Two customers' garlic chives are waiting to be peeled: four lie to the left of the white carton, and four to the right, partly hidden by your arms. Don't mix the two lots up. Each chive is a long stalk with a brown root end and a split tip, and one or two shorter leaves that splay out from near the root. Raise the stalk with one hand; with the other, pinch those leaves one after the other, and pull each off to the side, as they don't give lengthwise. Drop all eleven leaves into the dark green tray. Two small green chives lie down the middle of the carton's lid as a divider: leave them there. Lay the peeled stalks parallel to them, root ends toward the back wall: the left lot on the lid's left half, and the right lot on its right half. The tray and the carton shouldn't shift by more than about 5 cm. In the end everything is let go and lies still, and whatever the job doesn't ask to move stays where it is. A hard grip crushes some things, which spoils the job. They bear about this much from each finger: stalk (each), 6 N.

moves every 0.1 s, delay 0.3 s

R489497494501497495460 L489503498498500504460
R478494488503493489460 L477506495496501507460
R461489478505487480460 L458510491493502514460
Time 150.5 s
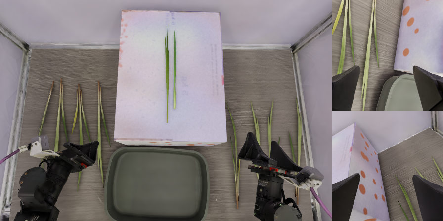C578 R571648258521498598589540481087 L437679255516550585582446517088

R451482471509484474472 L443512488491504519472
R449475468512483469477 L437511487490506523477
R450473468513484467488 L435509488490509525489
R454474470513485466500 L436509488489511525500
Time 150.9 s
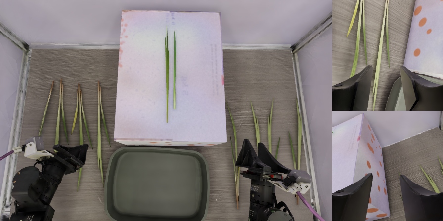C578 R559649253507496600596528495034 L426683252508557582585454524033

R455475470514485465500 L437509488489512525500
R456477471514485465500 L444506490490512523500
R456476471514484466500 L451504492492512521500
R454474471514484467500 L463500496495511518500
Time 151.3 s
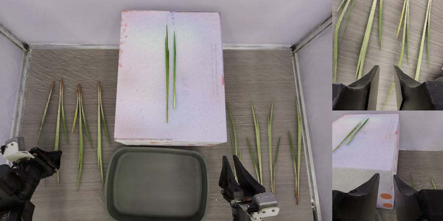C578 R540644242480487597598497520022 L404688247495568573593476528022

R453471472514483467500 L471497499497509514500
R450470472514483467500 L483493503499508510500
R449473471513482466500 L489490506501506507500
R447476470513482465500 L494489507502505505500
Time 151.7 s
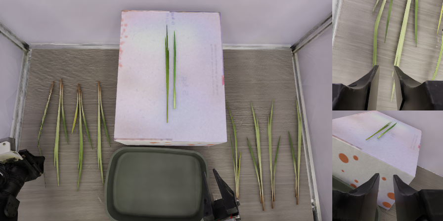C578 R523640230453488587583459539022 L391693243488573567597494523022

R445478469512481465500 L495490506502503503500
R449480471511482468500 L496490506502503503500
R454483473510483471500 L496490506502502502500
R464487478508487477500 L497491506502502502500
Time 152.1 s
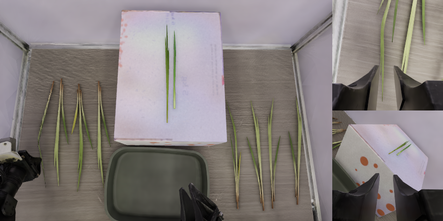C578 R506635221434498575556432547022 L390693243488574567598498521022

R471488482507489482500 L498494504
R482490488505493489500 L500498502
R491490493504496494500
R496489496502498498500
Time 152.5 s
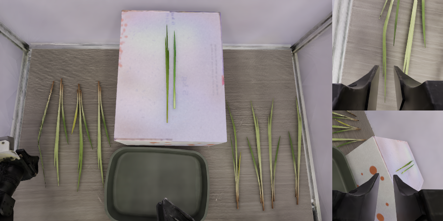C578 R495633215426510566532418548022 L388690245487572568598500519022

R497487497
R497485497501498502500
R497485497501498503500
R497486498501499503500
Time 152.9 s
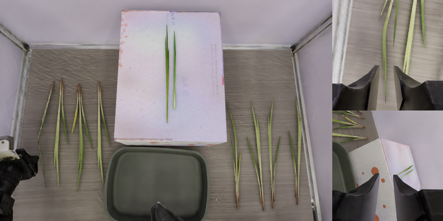C578 R494635214425513565526416547022 L389690245488572568598499519022

R498491498
R499496499
hold
hold
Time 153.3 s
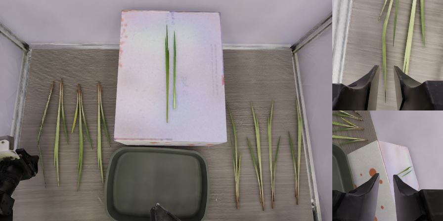C578 R494631213424511564527416547022 L389690245488572568598499518022

hold
L499513501500500500516
L497524503500500500516
L496532504500500500512
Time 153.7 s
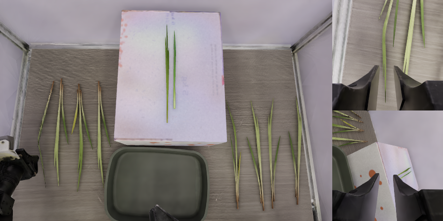C578 R494631213424511564527416547022 L389690245488572568598499518024

L498528502
L499523503
L498516505503500501500
L498518506503500501500
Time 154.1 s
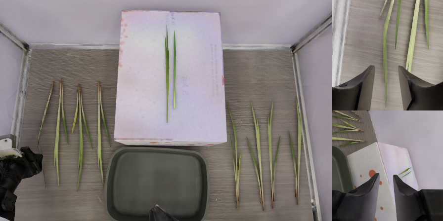C578 R494631213424511564527416547022 L388697245489574566598498519037

L500519503
L501517502
L501514502
L501514502
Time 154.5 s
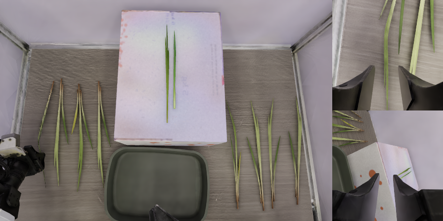C578 R494631213424511564527416547022 L387701247488573567598498519037

L502515501
L503515500
L503511499
L503508498
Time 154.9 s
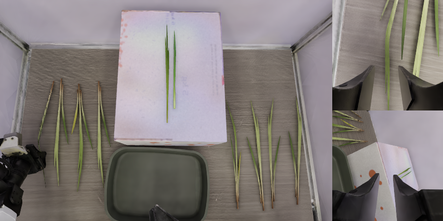C578 R494631213424511564527416547022 L386704249488573568598499519037

L504507497
L504507496
L504508496
L503506496
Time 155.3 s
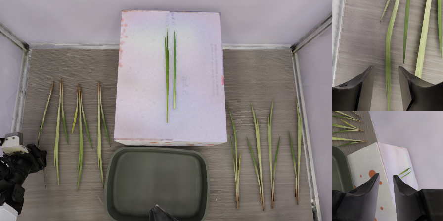C578 R494631213424511564527416547022 L386704249488572568598499519037

L502503499
hold
hold
hold
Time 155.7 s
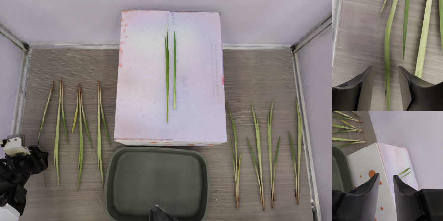C578 R494631213424511564527416547022 L387706248488572568598499519037

hold
hold
hold
R500501500500500500530 L501501500499500500468
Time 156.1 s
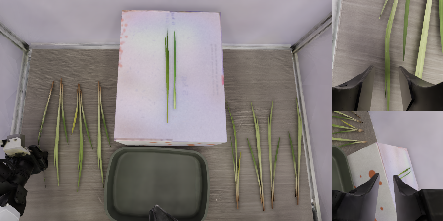C578 R494631213424511564527416547022 L386706248488572568598499519037

R500501500500500500530 L501501500499500500468
R500501500500500500522 L501501499499500500478
L500500499
hold
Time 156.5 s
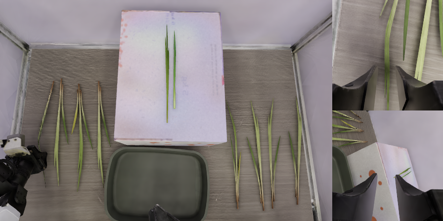C578 R494631213424511564527416547050 L387706248488572568598499519005

hold
L499500499499500500507
L499486499501500501500
L499471499504500501500
L501445498507502502500
L501420500512504503500
L503403498516510503500
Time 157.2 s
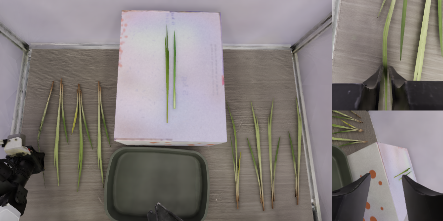C578 R494631213424511564527416547052 L387706247488573568598498519005

L509402493516516501500
L517410484514523500500
L525417480512528500500
L541423478510534501500
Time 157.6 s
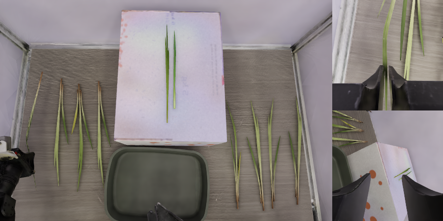C578 R494631213424511564527416547052 L387680248488561578599500515005

L553425477510539502500
L573439477507544503500
L585452476504546505500
L596472476500547506500
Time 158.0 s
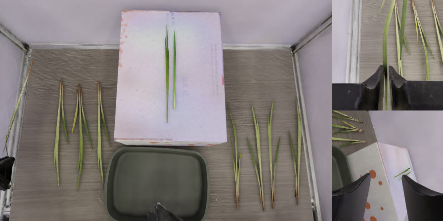C578 R494631213424511564527416547052 L394653243509551586599503488005

L602484477498547507500
L599491477497545508500
L593493477497542509500
L586493479497539511500
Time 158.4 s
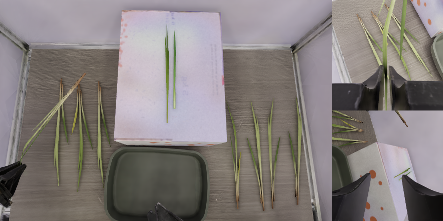C578 R494631213424511564527416547052 L418644239539552576586508450005

L580493482498536512500
L576495486498534513500
L574496488498533513500
L565497491498529512500
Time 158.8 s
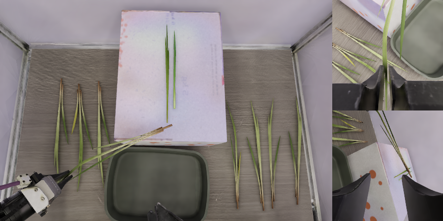C578 R494631213424511564527416547052 L450643232565558548552511416005

L558495491500526510500
R500501502 L542494493501519508500
R500503505500499500500 L531494494501515506500
R499507510 L515493497502509503500
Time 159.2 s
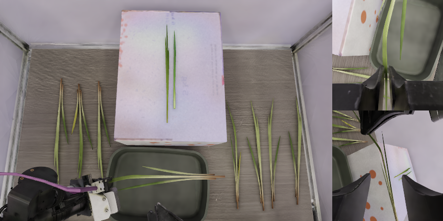C578 R494631213424511564527416547052 L476643228570569518515510402005

R498509514 L504494498502505501500
R497507515 L498494498502503500500
R495506514 L498493498502502500500
R495502511 L498493499503502500500
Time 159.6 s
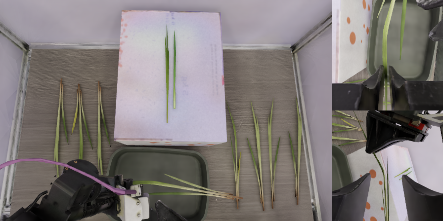C578 R494633216424511564527416547052 L482643228569571512506510401005

R496501510502497500500 L499492499503502499500
R496500507502497500500 L499493499503502499500
R497501505 L499495499
R497500502 L500496499
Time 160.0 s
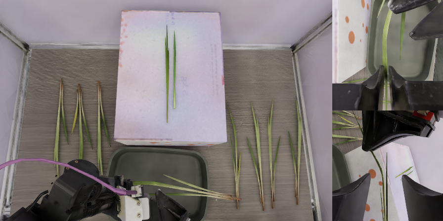C578 R493635221424511564527416547052 L482643227569572512505511401005

R497500500 L500496499
R498499500 L500497499
L500498499
hold
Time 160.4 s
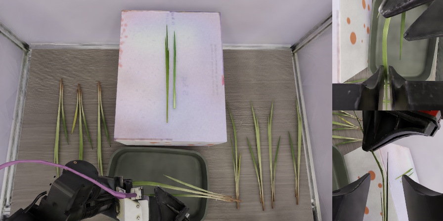C578 R493636221423511563527416547052 L482642228569572512504512401005

hold
hold
hold
hold
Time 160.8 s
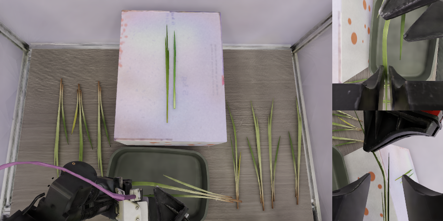C578 R493635221423511563526416547052 L482642227569571512504513401005

R502498500500501500460
R505495499500501500460
R504495499500501500465
R504496499500500500492
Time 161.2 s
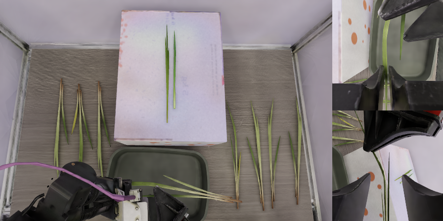C578 R493635221423511563526415547028 L482642227569571512504513401005

R504496499
R504497499
R503494495500498502500
R503490491501496504500
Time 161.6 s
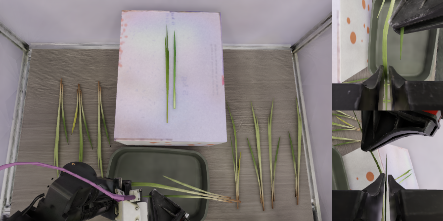C578 R493635221423510563527415546005 L482642227569572512504512401006

R502492477497495502500
R500495466494496500500
R493521471488497497500
R487546483483499495500 L499501501
R484564499479501493500 L499501501
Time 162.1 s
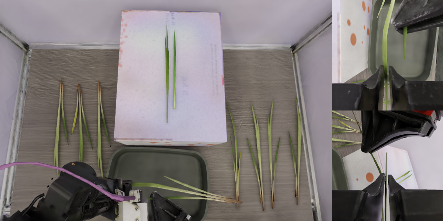C578 R492634215420511558525416549005 L482641227570571511504512401006

R480580503477501491500 L498502500
R479586502476500490500 L498502500
R478583499475499492500 L499502500
R476575498476499495500 L499502500
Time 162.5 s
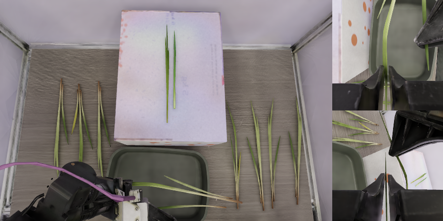C578 R487652214421527555517424563005 L482641227570570512504513401006

R475570498477499497500
R476561497479499499500 L498501500
R478553497481499500500
R481536497485499502500
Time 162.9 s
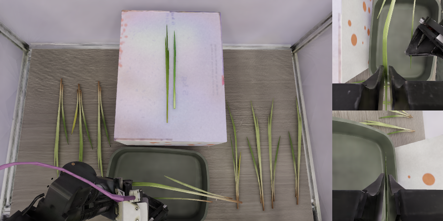C578 R482675214425547547509436577005 L482641227570571512504513401006

R483524498489500503500
R486508498493500504500
R488497499496500505500
R489491500498500505500
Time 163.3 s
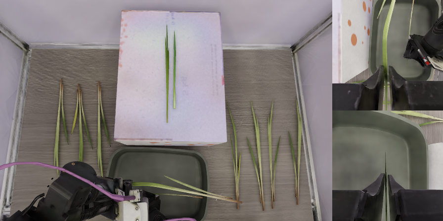C578 R479694213428558538505450586005 L482642227570571512504513401006

R490489501499501505500
R491490502499501505500
R491490502499501504500
R492490502500501504500
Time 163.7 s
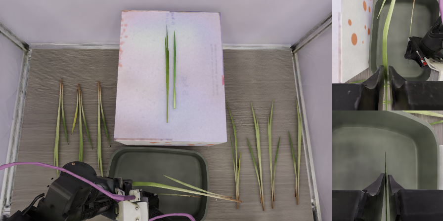C578 R478695213428559536505452587005 L482642227570571512504513401006

R493492502500501503500
R496496501
hold
hold
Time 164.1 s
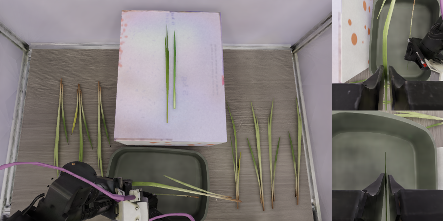C578 R476692213426556537507452588005 L482642227569571512504513401006

hold
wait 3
R501500500500500500540
R501500500500500500540
R501500500500500500538
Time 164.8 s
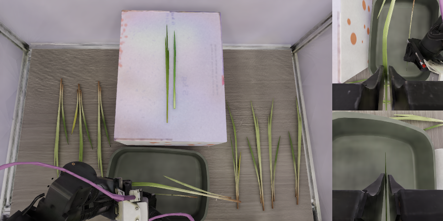C578 R475692213426556537508453588005 L482642227569571512504512401006

R500500499500500500510
R501500499500500500506
R501500500
hold
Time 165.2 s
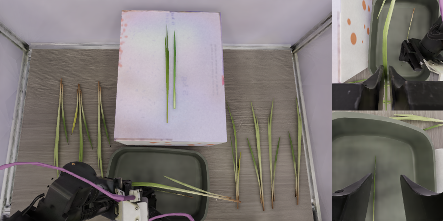C578 R475692213426556537508453588051 L482642227569571512504512401006

hold
R507492489498499501500
R514483479497498502500
R527466460493497503500 L501500505506500500500
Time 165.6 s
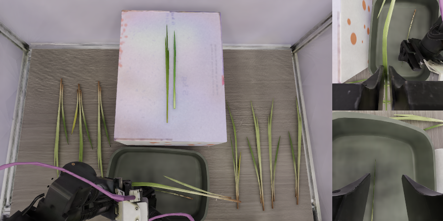C578 R475692213426556537508453588052 L482642227569571512504512401006

R539454443491496504500 L500500509512500501500
R550448436488495504500 L500499516523500501500
R558453438486495501500 L502497522532500501500
R566459456485496497500 L505494525540501500500
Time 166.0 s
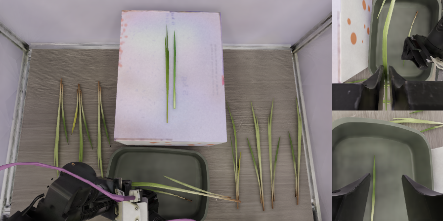C578 R480677203419550532509457590052 L481643227568571515505516401006

R570461469484496494500 L506490529544501500500
R569453487484496494500 L507487530547500500500
R569446497484495496500 L508484530549500500500
R563451515483493497500 L508482527550499499500
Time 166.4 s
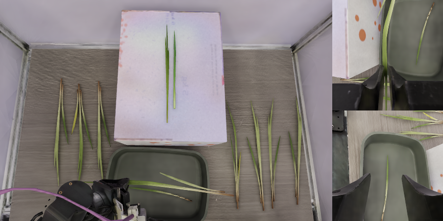C578 R496656191414545523508467594052 L480645229567566534502544410006

R556459524481489497500 L507478525550498498500
R535475539479483498500 L507474524550498497500
R515484544477478501500 L506470522551498497500
R495496550475473505500 L506468520551498497500
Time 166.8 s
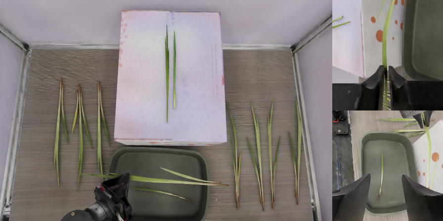C578 R513634201412541525517476596052 L480648231567553552497572431006

R488496552475473509500 L505467517550498496500
R487490554478477512500 L504464514546498495500
R486480552481480515500 L503462512543498494500
R479493531485484513500 L503460508536498493500
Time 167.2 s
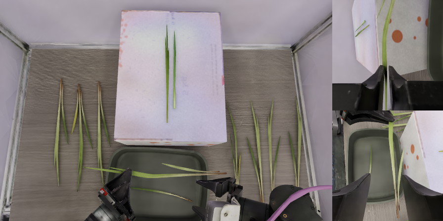C578 R517630229411545509509498600052 L481650234568531567494593464006

R474511511486488510500 L503463505531499493500
R478522484487491506500 L502468503522499494500
R481514476493493505500 L501474501515499495500
R485511477496495505500 L501479501510499495500
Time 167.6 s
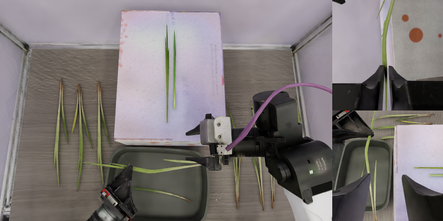C578 R512630249407537492496511599052 L482646237568507573494600496006

R489505479499497505500 L501485501507499496500
R491500481500497505500 L501489501505499497500
R491499483500497504500 L501492501504499497500
R493500485499497504500 L501494501503499498500
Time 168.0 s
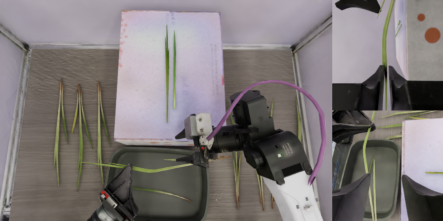C578 R508637246407536488494516599052 L482642237569500573496600504006

R494502484498497503500 L500496500
R497500484497497502500 L500498500
R498496484498497502500
R499495484498497502500
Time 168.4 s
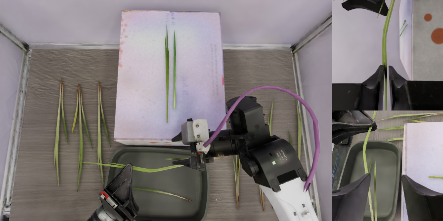C578 R506638245407534489493514599052 L482640237568496573498600507006

R499495484498497502500
R499496484497497502500
R499496483497497502500 L501502500
R499497485497498502500
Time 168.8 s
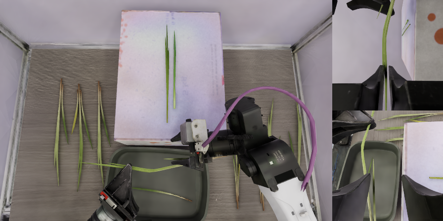C578 R506638245407534489493513599052 L482640237568495573499600508006

R499497489497498502500
R499498494
hold
hold
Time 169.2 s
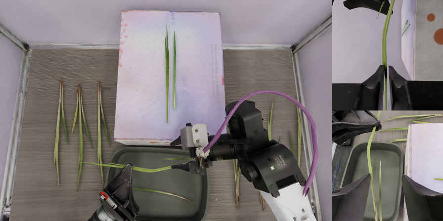C578 R506637242406533487491514599052 L482640237568495573498600508006

R500502501
R500503502
R500503502
R500503502
